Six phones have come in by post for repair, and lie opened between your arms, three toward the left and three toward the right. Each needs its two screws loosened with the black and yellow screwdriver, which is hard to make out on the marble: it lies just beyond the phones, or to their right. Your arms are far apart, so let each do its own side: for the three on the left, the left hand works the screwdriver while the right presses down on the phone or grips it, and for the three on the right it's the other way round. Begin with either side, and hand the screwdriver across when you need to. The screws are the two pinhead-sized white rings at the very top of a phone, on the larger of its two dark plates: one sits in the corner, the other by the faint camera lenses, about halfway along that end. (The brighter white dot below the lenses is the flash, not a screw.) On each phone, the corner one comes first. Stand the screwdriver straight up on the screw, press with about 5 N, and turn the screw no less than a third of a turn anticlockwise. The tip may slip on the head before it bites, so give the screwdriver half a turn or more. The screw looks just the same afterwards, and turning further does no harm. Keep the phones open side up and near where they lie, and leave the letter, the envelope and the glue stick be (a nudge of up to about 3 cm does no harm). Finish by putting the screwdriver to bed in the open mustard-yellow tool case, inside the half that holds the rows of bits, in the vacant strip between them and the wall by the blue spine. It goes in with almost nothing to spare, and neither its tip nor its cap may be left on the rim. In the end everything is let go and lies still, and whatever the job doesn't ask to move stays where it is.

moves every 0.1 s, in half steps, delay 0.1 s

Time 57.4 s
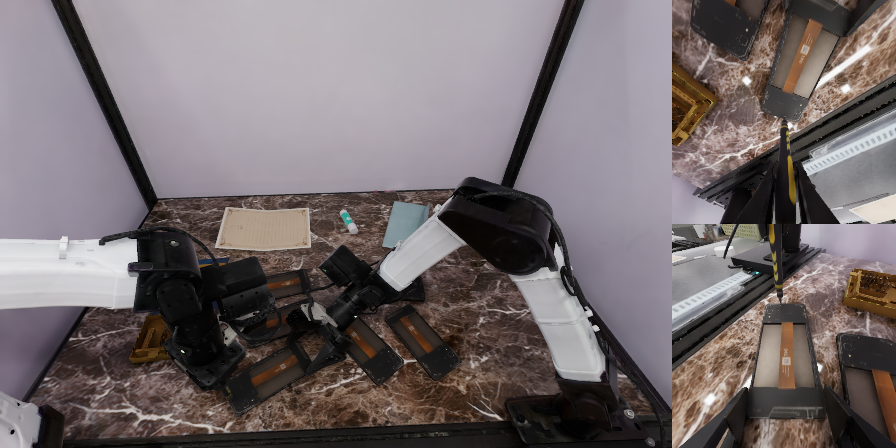C539 R478653334428549451444500583073 L451630313496600497586502448015

R503504496 L510514497498340501490
R501504497 L513514500499364498490
R501504497 L515514503500392496490
R502504499 L513516504500386496490
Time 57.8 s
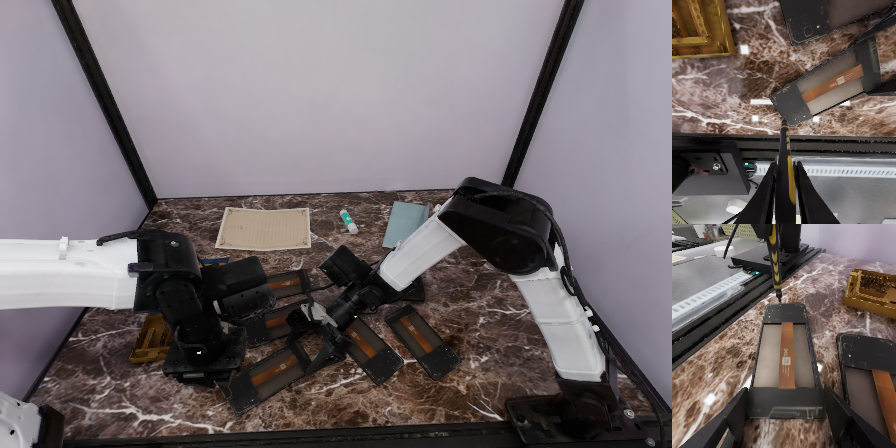C539 R478653334428549451444500583073 L452630313499600497599501513015

R502504499 L512514505499368498490
R502504499 L509494504500396496490
R503504496 L507472505501430493490
R501504497 L505460504500464496490
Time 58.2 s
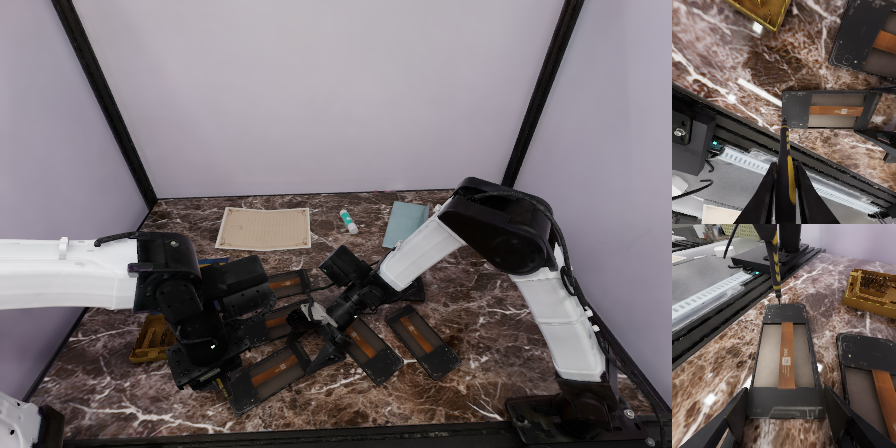C539 R478653334428549451444500583073 L453630314501600497580501560015

R501504497 L504450503499482498490
R502502499499500498515 L505452504502538495490
R502504499499500498515 L503462505503590494490
R502502499499500498513 L497476504504634495490
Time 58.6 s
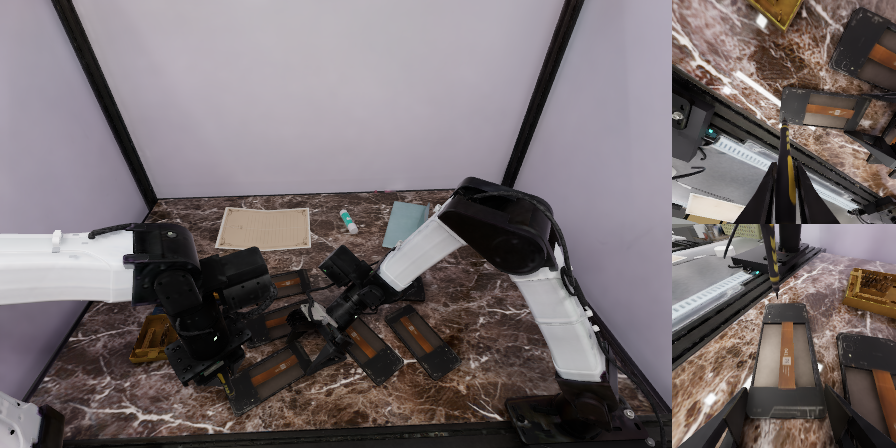C539 R479653333429549450444501583080 L454627314502600496578501562015

R494504505 L498476505506658495490
R494504505 L503476505507670492490
R492504506 L506476508508678489490
R492504506 L506476508507682487490
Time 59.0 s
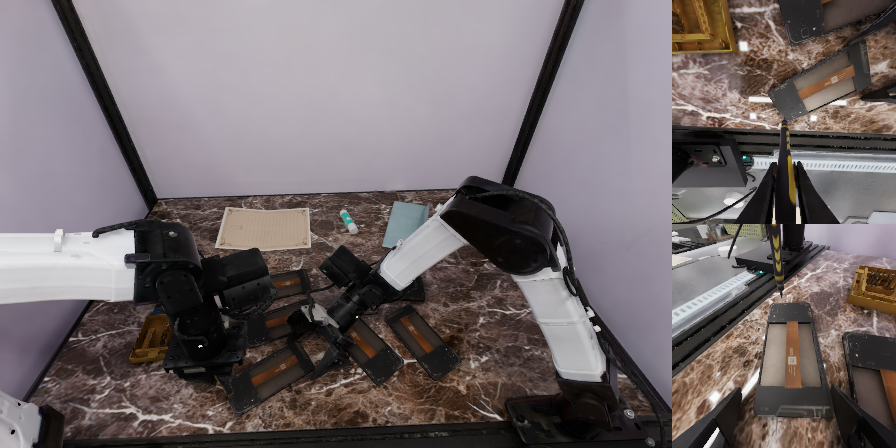C539 R479653333429550450443502582087 L454627313500600495600500500015

R492504506 L507476510507682487490
R492504506 L507476510507684487490
R492504506 L507476510507686487490
R494504505 L507476510507688487490
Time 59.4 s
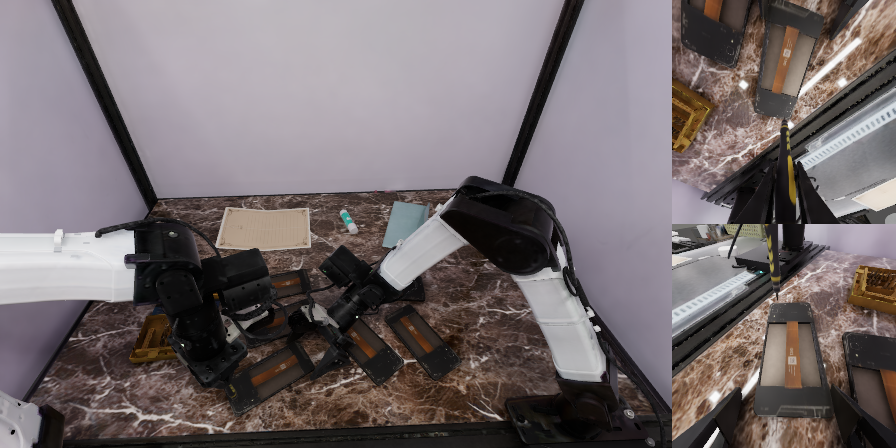C539 R479653333429550450443502582087 L454627312499600495569497428015

R492504506 L507476510507688487490
R494504505 L507476510509690486490
R494504505 L507476510508692485490
R492504506 L507476510508694485490
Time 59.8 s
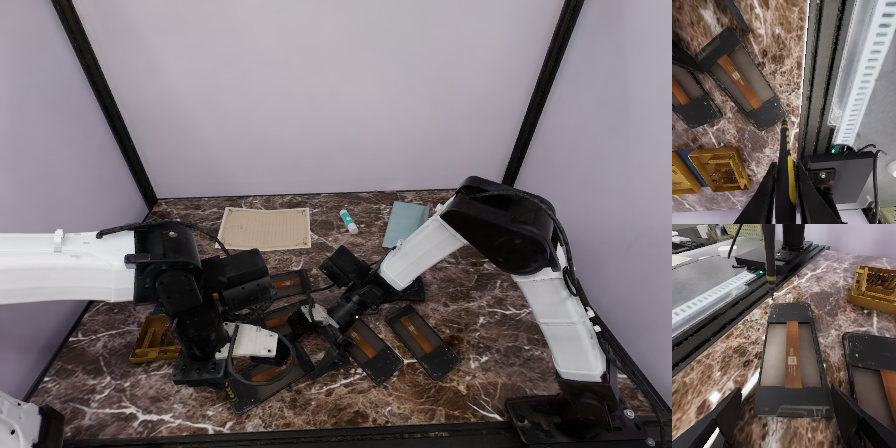C539 R479653333429550450443502582087 L453627311499600496495495400015

R492504506 L507476510508694485490
R487474505500502509500 L508474523507648487490
R479444504499502516500 L505470536508600489490
R471416501499502523500 L504468547509558491490
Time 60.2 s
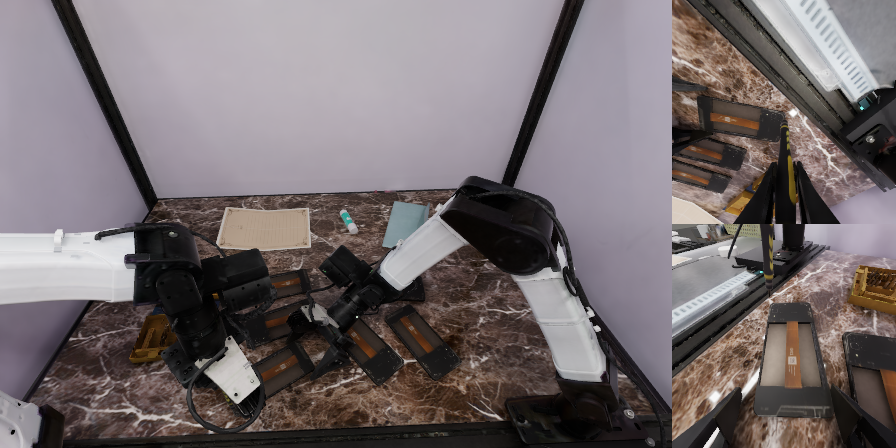C539 R479653333430550450443502582087 L453627311499600496428496430015

R472416503500502525500 L502470544507530492490
R464390496493500535500 L497468560509516495490
R454364490492496545500 L492466576510510497490
R450358490493494551500 L492466576510504497490
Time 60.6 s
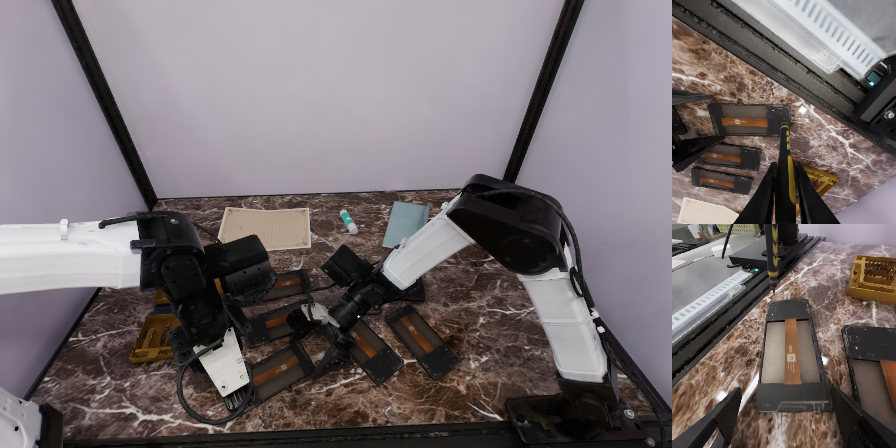C539 R481652333430553452448508585087 L453626317500600497418498443015

R450364495498490553500 L493470556510504497490
R443344487497486560500 L491470556508506498490
R449356484498484557500 L494470544508506498490
R453364484502482555500 L494472541507504496490
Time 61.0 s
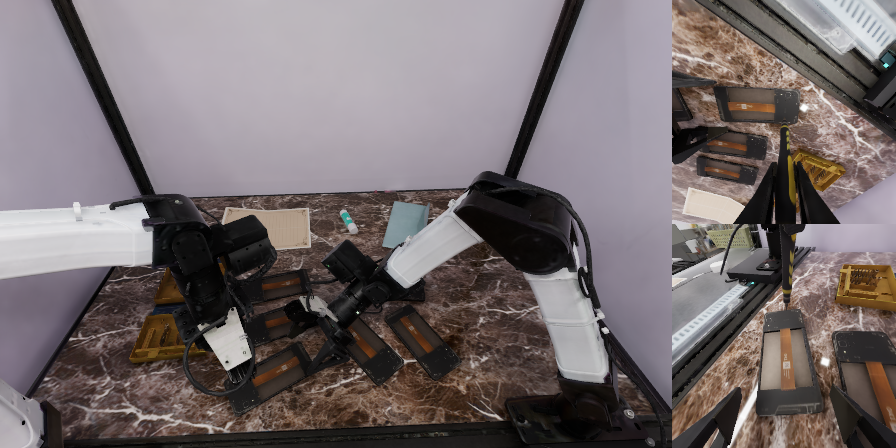C539 R479648333426549454453511587087 L452624324500600498418499443015

R452346477500482561500 L489470553508502498490
R456354480501482558500 L491470543508502498490
R458362479503482557500 L493470539508502498490
R460364480504480556500 L493474531508504498490
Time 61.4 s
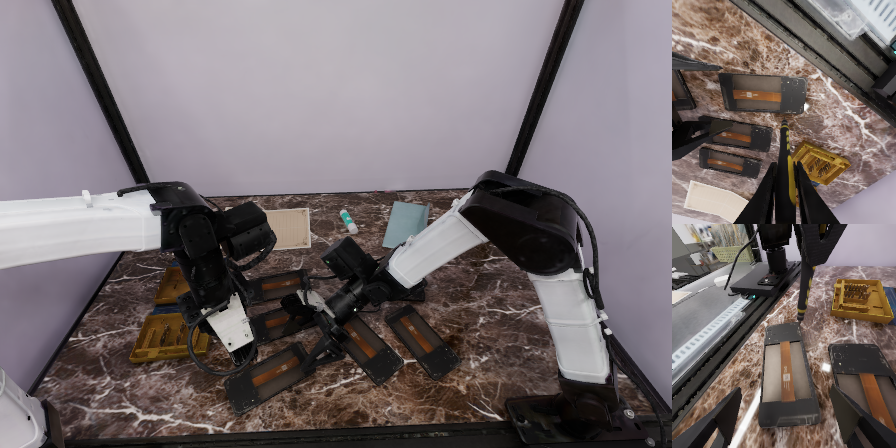C539 R477643333423544454454512588087 L452624330500600499419499442015

R471392497506484546500 L491474552508502498490
R481414512507486539500 L488474581511500499490
R482420514508486537500 L488476581511500499490
R488426533510490533500 L485484584512500501490
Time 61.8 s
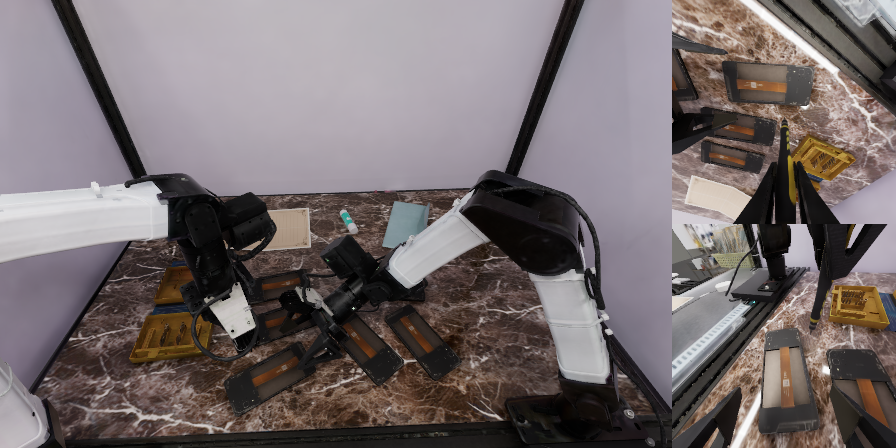C539 R476642333423543454454513588087 L451623336500600499419499441015

R491428556516494530500 L485488584512502501490
R485424553517492532500 L488486576511502499490
R482422566520494530500 L484492587511502499490
R479424572522494529500 L487494592513502500490
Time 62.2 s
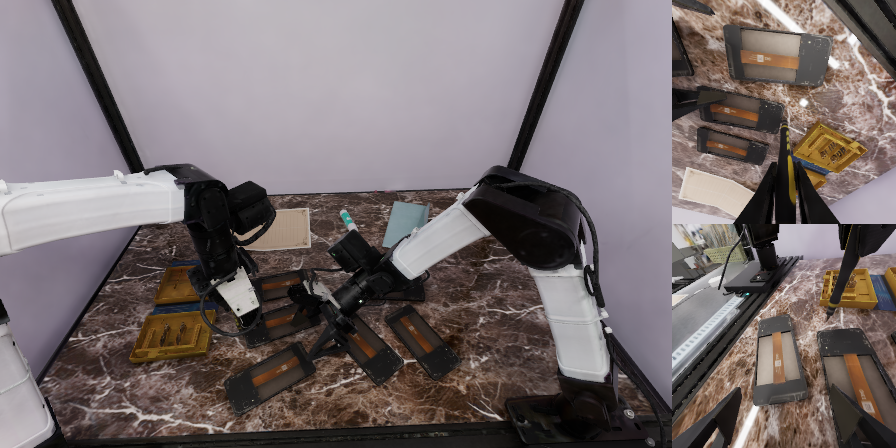C539 R480644339424547456459517590087 L449626346497600500421498439015

R476424562523494531500 L491490583512502498490
R480430574524496528500 L491484561512502498490
R482436579524496524500 L494476537512504498490
R480442583524496524500 L497478524512504496490
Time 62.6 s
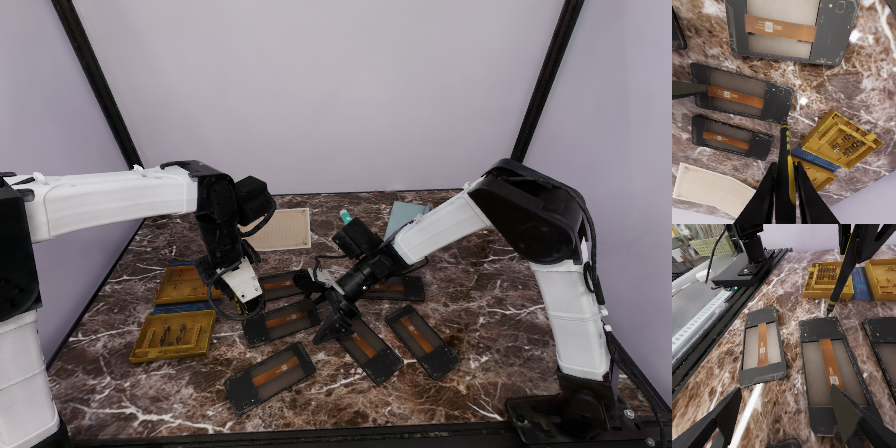C539 R483644346424552460462516591087 L448629354496600500421497438015

R479448585524496524500 L499484523512504496490
R477462564522494525500 L499490523512504496490
R471470549521490527500 L495496521510504497490
R463470533519488533500 L493498517508502498490
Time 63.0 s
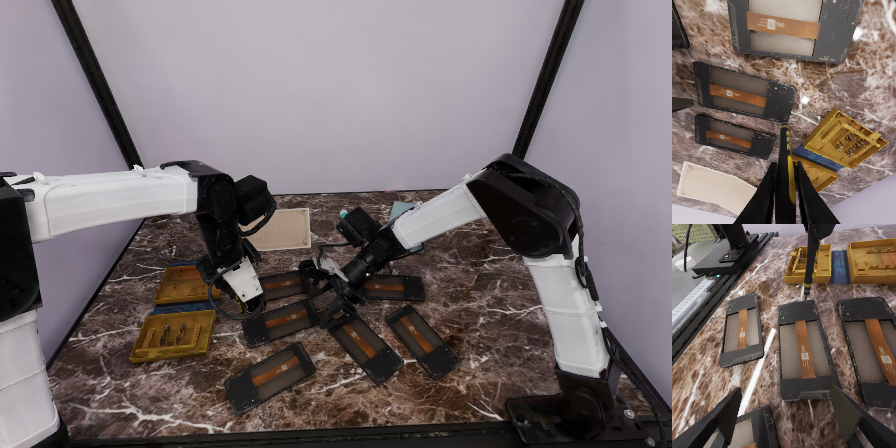C539 R487647356427559465467515593087 L449629355497600501421499439015

R455466530519488537500 L492498515508502498490
R450458530520490539500 L492496515508502498490
R450458530519490537500 L491492514506502499490
R450464530519492537500 L491490514506502499490
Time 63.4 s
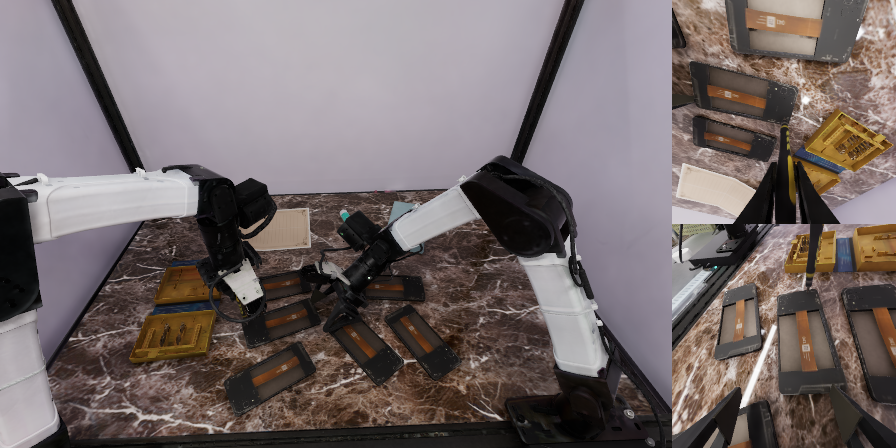C539 R488650356428560464466516593087 L449630355497600502421499439015

R450470530519492537500 L491490514506502499490
R450476530519492537500 L491490514506502499490
R450482530520494535500 L491490514506502499490
R451486532522494534500 L491490514506502499490
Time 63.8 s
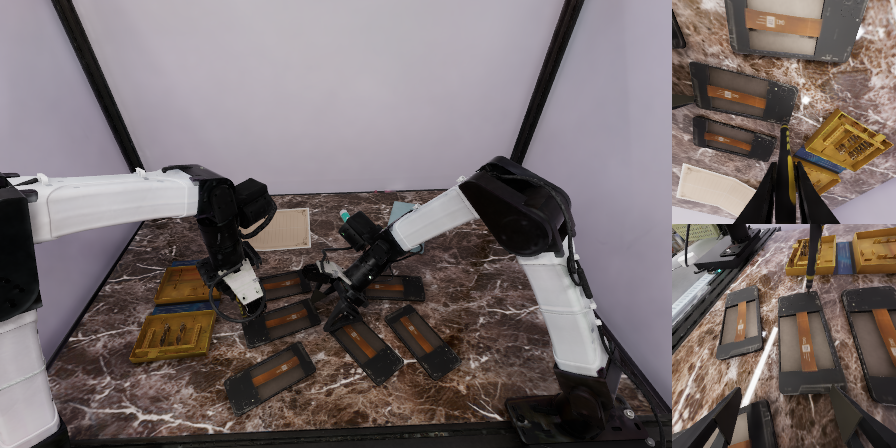C539 R488650357427557462465517592087 L448630355497600502420499440015

R451488532524494533500 L491490514506500499490
R451488532524494533500 L493490513506500499490
R451486532525496530500 L495490512507500501490
R452486529525496530500 L497490508507500501490
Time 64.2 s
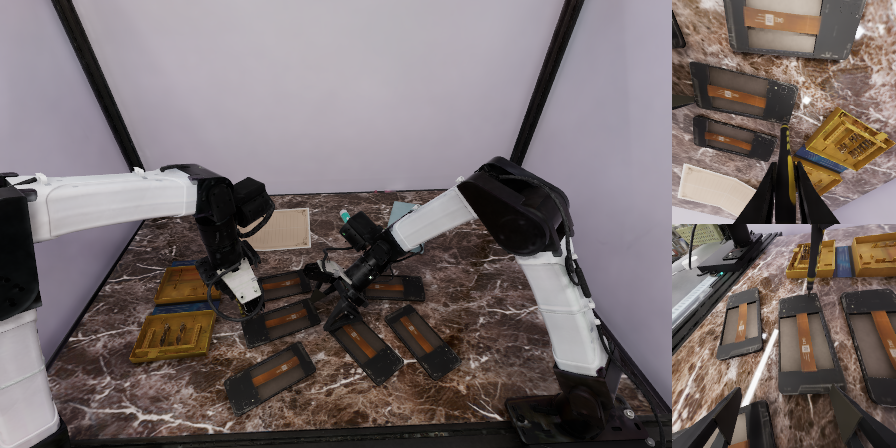C539 R488650357426555461464517592087 L448630356498600502420499440015

R454486528524496528500 L500490504
R454486528523496526500 L501492502
R455486526521496527500 L502492499
R457486525520496526500 L503494494
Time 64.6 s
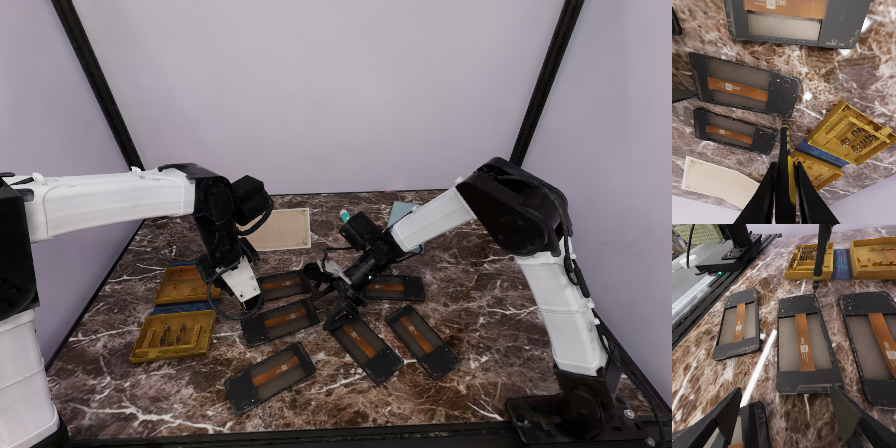C539 R487650357426555462464515592087 L447630357496600506420500440015

R457486525520496526500 L502496490
R457484525520496526500 L503498489
R457484525520496526500 L504500491
R457486525520496526500 L503500494
R457484525520496526500 L503500494
R457484525520496526500 L503500494
R457484525520496526500 L503500494
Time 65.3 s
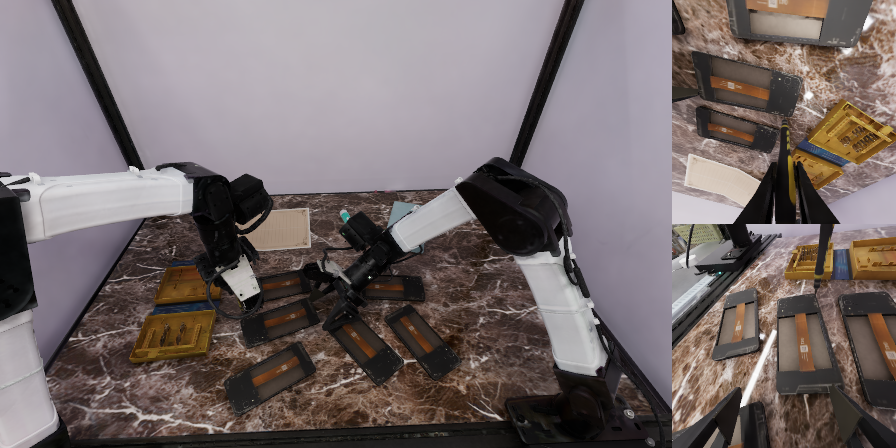C539 R487650358426555462464515592087 L447629358497600507420502440015

R457484525520496526500 L502500495
R457484525520496526500
R457484525520496526500
R500500500500500500500 L500500500
